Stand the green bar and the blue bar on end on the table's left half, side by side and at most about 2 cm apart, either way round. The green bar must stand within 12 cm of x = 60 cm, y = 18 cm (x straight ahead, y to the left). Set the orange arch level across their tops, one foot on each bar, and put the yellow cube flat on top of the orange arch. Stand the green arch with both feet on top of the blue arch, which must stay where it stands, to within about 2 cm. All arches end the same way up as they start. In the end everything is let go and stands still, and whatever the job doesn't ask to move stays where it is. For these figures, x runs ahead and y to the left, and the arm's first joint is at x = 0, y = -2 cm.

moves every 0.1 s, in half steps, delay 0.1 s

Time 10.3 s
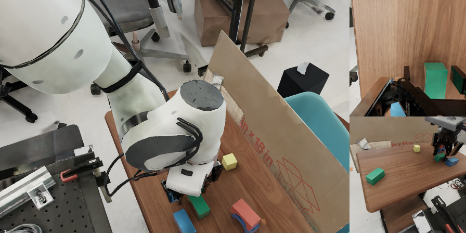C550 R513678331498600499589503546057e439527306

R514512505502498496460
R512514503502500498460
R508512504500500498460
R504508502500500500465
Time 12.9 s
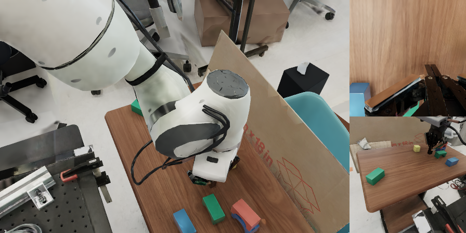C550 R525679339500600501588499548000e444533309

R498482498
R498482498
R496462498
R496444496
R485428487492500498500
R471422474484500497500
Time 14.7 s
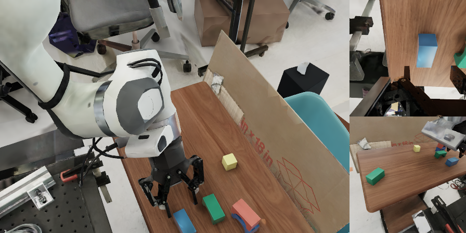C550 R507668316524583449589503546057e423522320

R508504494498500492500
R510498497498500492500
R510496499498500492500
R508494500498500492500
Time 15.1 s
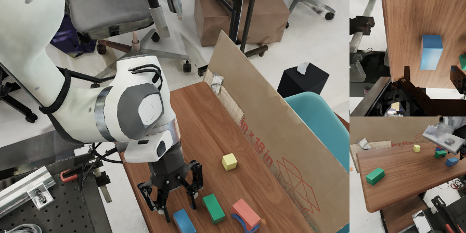C550 R507669315524583449589503546057e424523321

R508496500498500494500
R504498500
hold
hold
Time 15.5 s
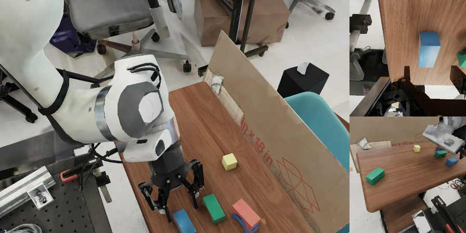C550 R508668315526582448589501546057e424523321

hold
hold
hold
R506522496
R508544494
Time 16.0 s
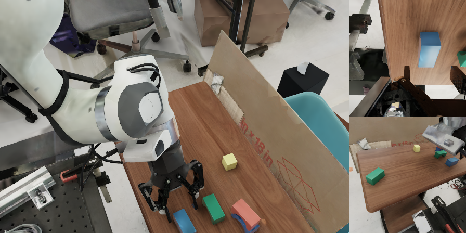C550 R508669315526581448589501546057e424524323

R509560489
R511568487500500498500
R511552489
R512532491
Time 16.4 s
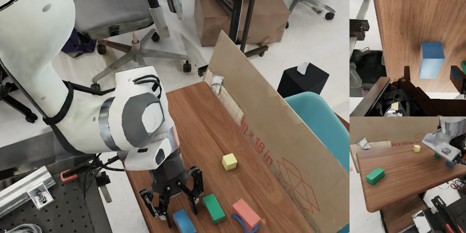C550 R508675314527581448589501546057e426527326

R510514495
R508504498
R506500498502500500460
R504500498502500502460
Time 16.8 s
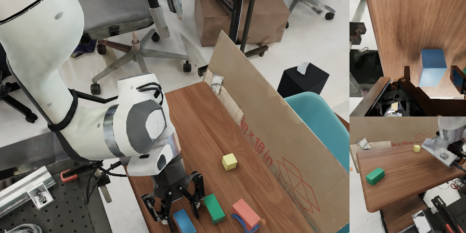C550 R509678314527581448588500547053e428530328

R502500498502502502460
R500502498502502502460
R498502502502500502466
R494502504500500502472
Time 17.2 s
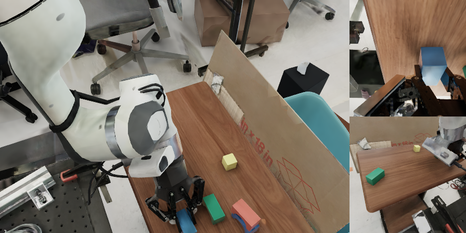C550 R510678313527581448589500546029e429530328

R494502504500498502472
R494502504500498502472
R494502504
R494502504
R494502502
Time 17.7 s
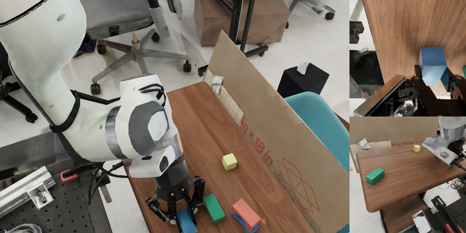C550 R510678313527581448589500546029e429530327

R494502502
R494480502
R494458500
R497434514512500507490
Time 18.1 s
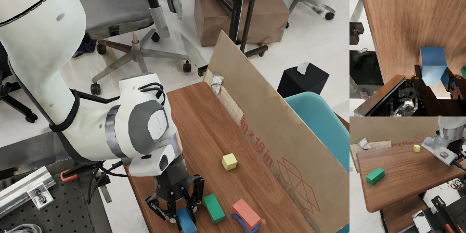C550 R510678314527581449588500547029e429529327

R499412522523500515490
R498410544539502526490
R499416560550502531490
R496434570558500537490
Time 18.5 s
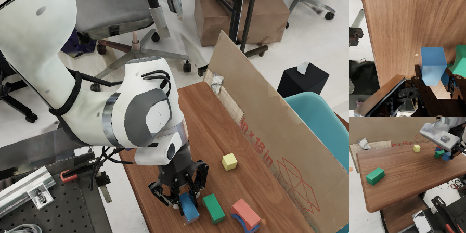C550 R511669323520591464588500548029e427523317

R496454576560498537490
R498474578562496539490
R502488580562496539490
R504498582562496541490
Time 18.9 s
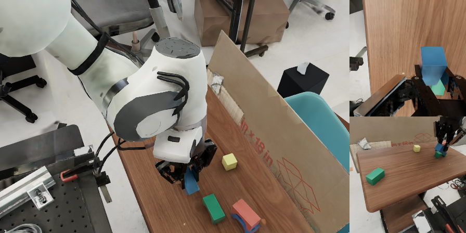C550 R511663336502600496587500549029e429520306

R509504584564496541490
R513512587564496541490
R515518591566496542490
R517522597566498542490
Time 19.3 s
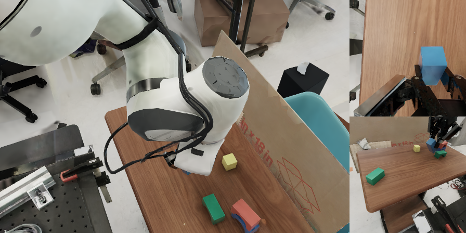C550 R510661348482595527586501552029e436523299

R522524603568498542490
R524526609566498540490
R524528613564498541490
R524534605554500535490
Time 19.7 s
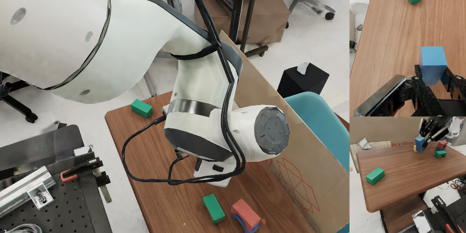C550 R511662360467579552584500554029e447532295

R523540595546500530490
R520546571531500520490
R515550549521502515490
R510538530511502509490
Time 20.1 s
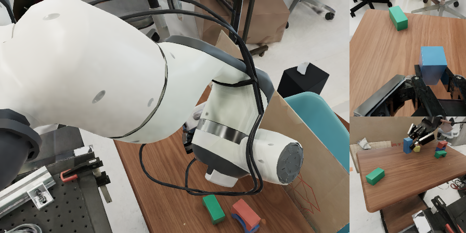C550 R514667373457561567584499555029e457546293

R505526516506502508490
R502514508504502508490
R500508504502502506490
R498508502502502506490
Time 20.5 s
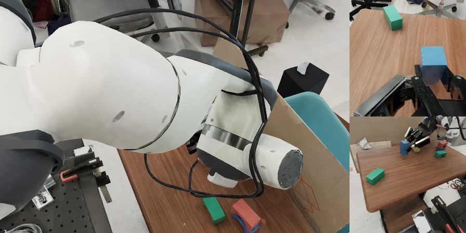C550 R515669375457560568584498555029e460550293

R496510502502502508490
R496512500500502506490
R498514498
R500510500
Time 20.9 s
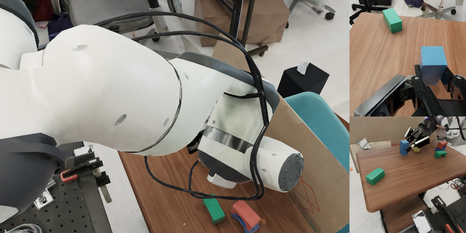C550 R514669375456557569584500554029e460551294

R500504502
hold
hold
hold
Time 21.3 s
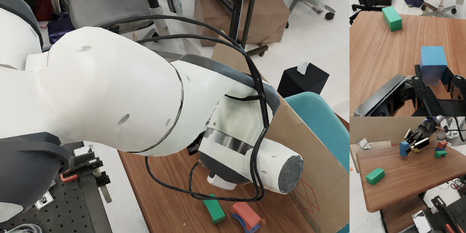C550 R514670376456558569584500554029e460552294

hold
R498498496
R498498496
R498498498
R498498498
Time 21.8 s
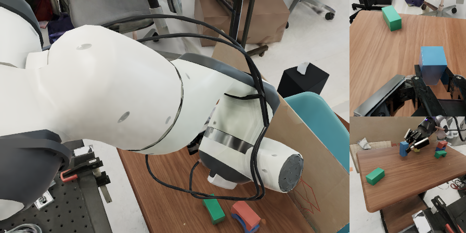C550 R515671375456558569584500554029e460552295

R496498498
R496506498
R494516498500500502490
R490524499
R488530499500498504490
R488530499
R490528501
R494522500
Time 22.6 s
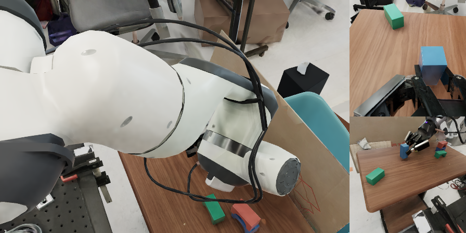C550 R513673375455557568584502554029e461553295

R496516500
R500512502502498498528
R500510502502498498528
R500510502502498498528
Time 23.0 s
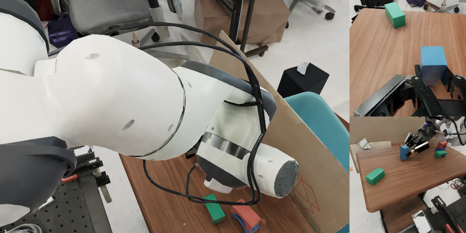C550 R512674375455557568584502554033e461554295

R500510502502498498519
R500510502502498500511
R502510502
R504506502
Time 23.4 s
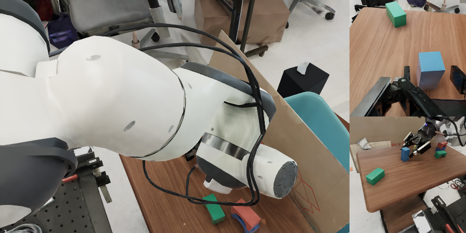C550 R512675375454557568584502555057e461555295

R504502502
hold
hold
hold
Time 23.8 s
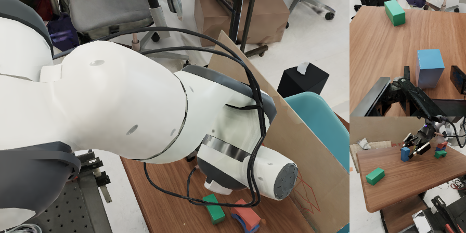C550 R513675375455557569584501554057e462555295

hold
hold
R504480492
R507458484
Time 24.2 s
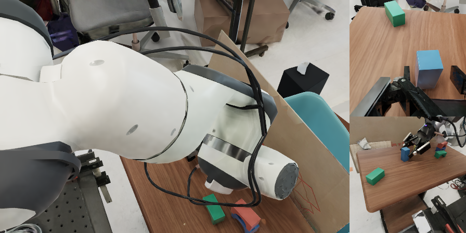C550 R513675375454556569584501555057e462555295

R514416471496494498500
R518380457494490496500
R504366460490486495500
R486366471488484495500
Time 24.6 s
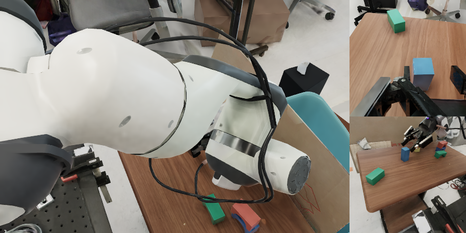C550 R516663373452556567581499559057e459551294

R450408503486480493500
R418452531484478493500
R387508560482474493500
R372544579481470491500
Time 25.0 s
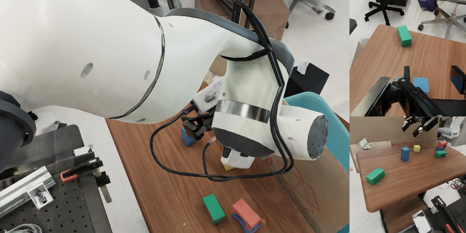C550 R509651377446560559573497569057e455543297

R371568587481468487500
R375576587481468485500
R390574580485474485500
R404570571487478487500
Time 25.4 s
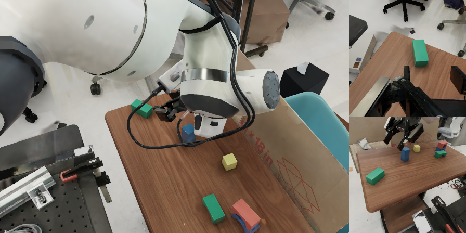C550 R489661392440567544559499581057e452542307

R431562550491488490500
R452556533494494492500
R477538511494498494500
R494524498496502496500
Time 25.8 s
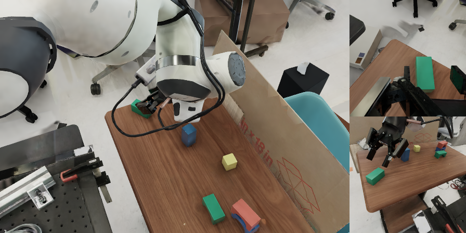C550 R479669400439569538553500585057e451544314

R502510494496502496500
R506504494498502496500
R506504494498502496500
R506504494498502496500
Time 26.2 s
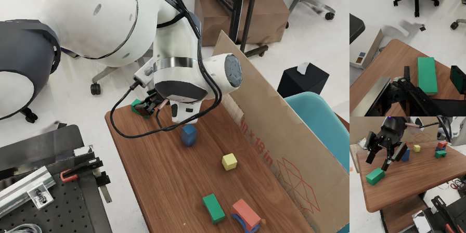C550 R479670400439570538553500585057e451545314

R504502494
R500500496
R498500496
R496498496
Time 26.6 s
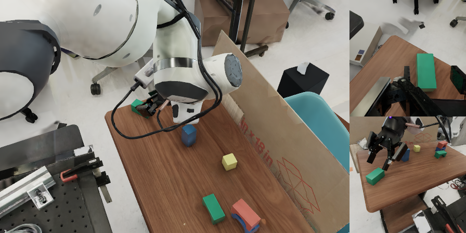C550 R480671400440571538553500585057e451545314

R496496498
R498496498
R498496500
R500496498
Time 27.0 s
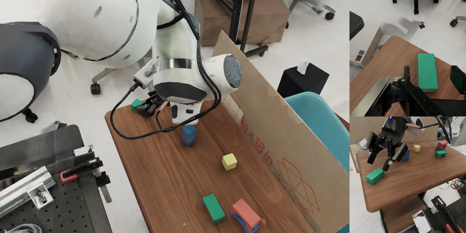C550 R479671400440571538553500584057e451545314

R500496498
R500496498
hold
hold
hold
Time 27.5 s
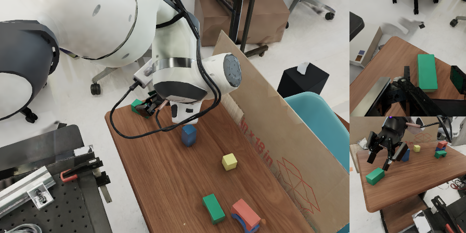C550 R479670400440571538554500584057e451545314

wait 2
R496520504
R492538506
R489552511
R487562515
R491552517
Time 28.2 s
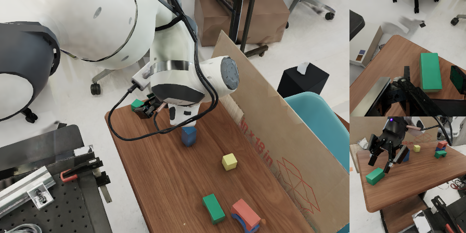C550 R478674399441571537554501584057e452545314

R495538518
R499524516
R503514516
R505512516504498498460
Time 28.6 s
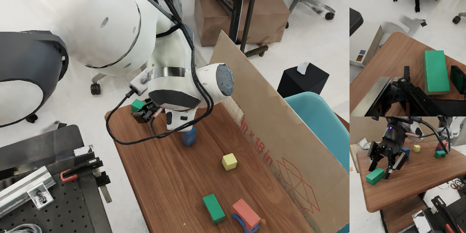C550 R477677399440571537555502584057e453547315

R505512516504498498460
R505510514504498498460
R505510512502498500460
R504508508502498500466
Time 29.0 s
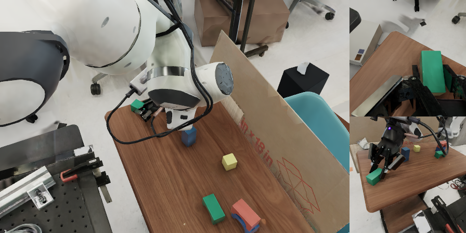C550 R477678400441571537554501584032e453548315

R502506504502500500472
R500506500500500500472
R500506498500500502472
R500506498
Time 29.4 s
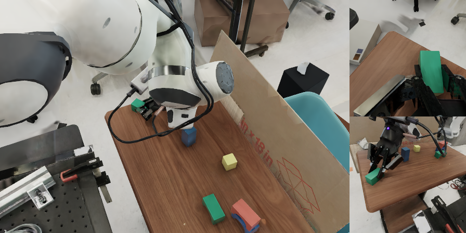C550 R477678401441571538554500584029e453549316

R500506498
R500506498
R500506498
R500486498
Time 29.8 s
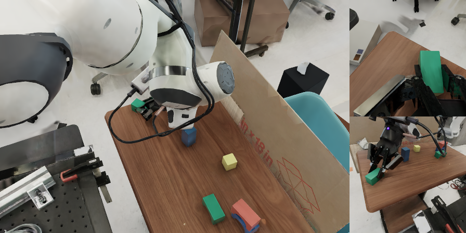C550 R477678402440571538553500584029e452548316

R500466498
R502450496492502492490
R502434496485504485490
R503416490470510472490
R505404484456514460490
R508404469445516449490
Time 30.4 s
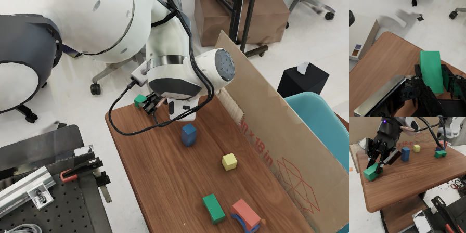C550 R481672403448579533556502583029e447543319

R514406461441518443490
R521424451441522441490
R531442444441524441490
R539466442443524441490
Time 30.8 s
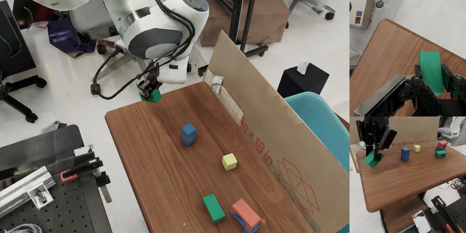C550 R485664402472595512561508579029e435532324

R543484444443524441490
R545496447445524439490
R548504453447524439490
R550510457447524441490
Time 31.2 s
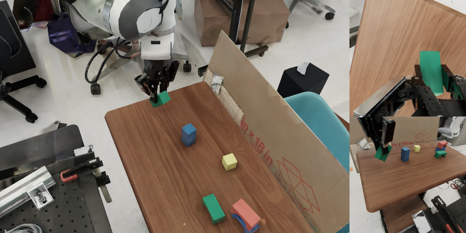C550 R493662394506598481571509570029e424531333

R554516459445524441490
R562520463447522443490
R566524464449522443490
R562526469457518452490
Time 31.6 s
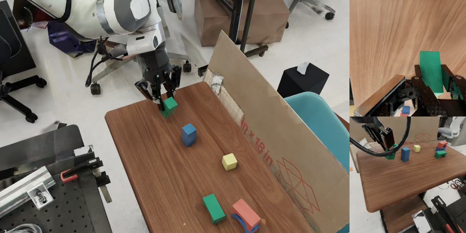C550 R499665388528585455579506561029e418538344

R558526471466516458490
R547528475476512471490
R537526478487508481490
R525514483493506488490
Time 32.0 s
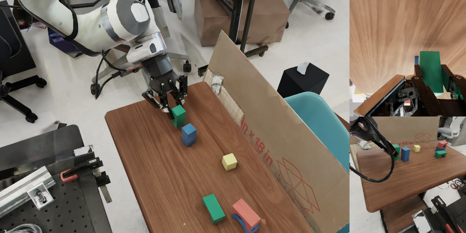C550 R506672386538572442582502557029e417548352

R515500485496506492490
R507492490498506496490
R503488490500506496490
R501490490500506496490
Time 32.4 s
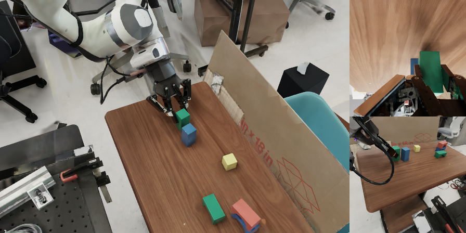C550 R508673385539571441582501557029e417552354

R499492486
R499494488
R497494490
R498496494
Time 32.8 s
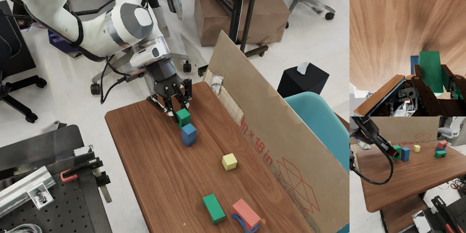C550 R508672384540569440583500555029e417552354

R496498496
R494498498
R494496500
R494496500
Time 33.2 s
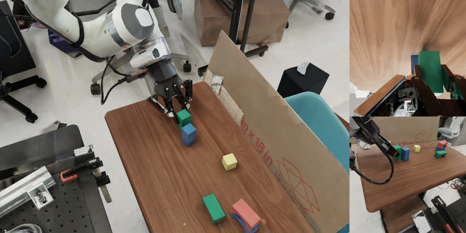C550 R508672384539570440584500555029e418551353

R496498498
R496500496
R498502496
R498502496
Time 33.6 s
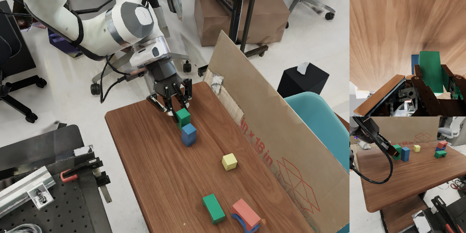C550 R508672384539570440584500554029e418551353

hold
hold
hold
hold
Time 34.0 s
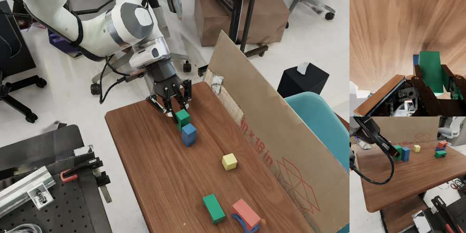C550 R508672384539570440584500554029e418551353

hold
R502508500498498502490
R502516498
R502520496496496504490
R502526494496496504490
R504526496496496504490
R506524496496496504490
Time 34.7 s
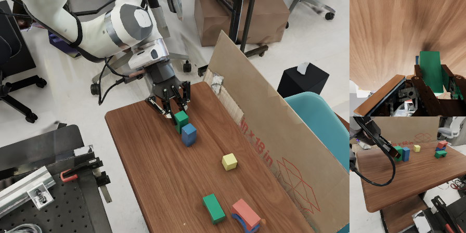C550 R507673383538570439584501554029e418551353

R508522500
R510520501
R510518503496496502528
R510516503498496502528
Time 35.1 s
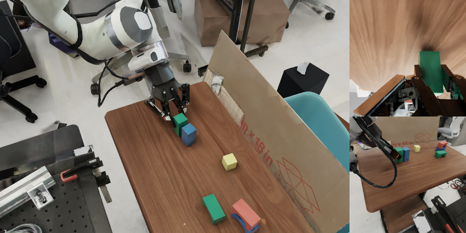C550 R506674382538570439584502554029e418551353

R510516505498496502528
R510514505498496502519
R510514505498496502511
R510510505
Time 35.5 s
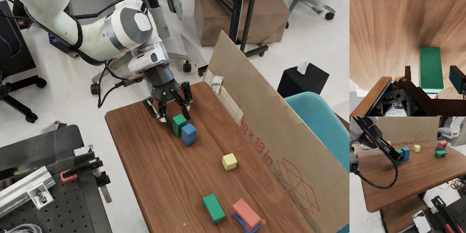C550 R506675382538569439583503555056e418552353

R510506507
R506502506
R504500504
hold
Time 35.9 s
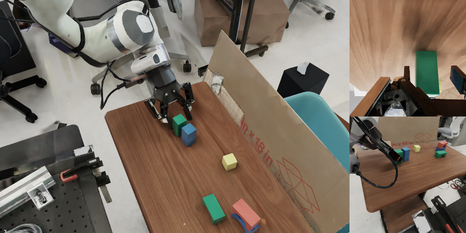C550 R508676383538569439583504556057e419553354

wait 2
R498498496
R494476504
R489456511
R486418509506500504500
R484386503510502507500
